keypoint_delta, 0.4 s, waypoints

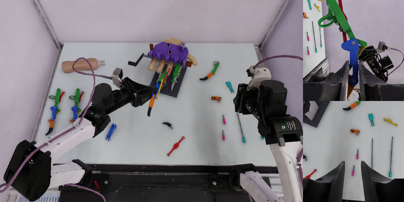R 308 690 411, -6 55 83, 100 0 7, 27. L -5 685 450, 82 4 57, 2 -100 3, 15. Camera 958, -1 86 51, 100 1 0

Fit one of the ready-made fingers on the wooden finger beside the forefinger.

R500500500496500499505500500 L500503500499518502499489502
